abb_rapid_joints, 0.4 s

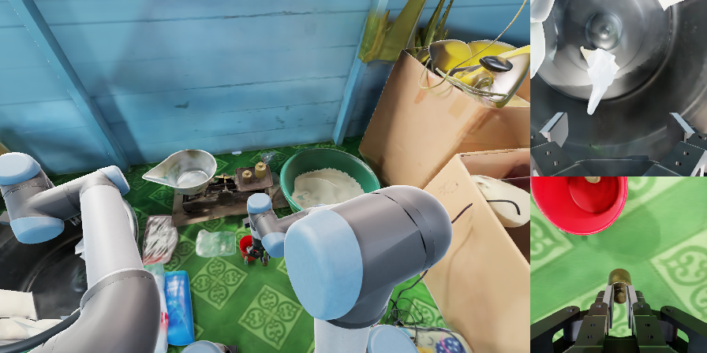R joints -159 -71 128 -137 -90 0, 332 46 125, -18 -6 -98, 34 -94 0, 11. L joints -147 -88 100 -119 -79 -141, 376 678 362, 15 31 -94, 5 94 33, 85. Camera -43 71 1008, 66 -4 -75, -4 -100 1
T_ROB_R: MoveAbsJ [-159.5,-70.6,128.0,-136.6,-89.9,0.5], vmax, fine, tool0;
T_ROB_R: g_MoveTo 11.4;
T_ROB_L: MoveAbsJ [-147.1,-88.4,99.8,-119.0,-79.3,-140.8], vmax, fine, tool0;
T_ROB_L: g_MoveTo 84.7;

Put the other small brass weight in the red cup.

T_ROB_R: MoveAbsJ [-155.1,-69.5,110.6,-120.1,-91.5,-7.1], vmax, fine, tool0;
T_ROB_R: g_MoveTo 0.0;
T_ROB_L: g_MoveTo 84.9;
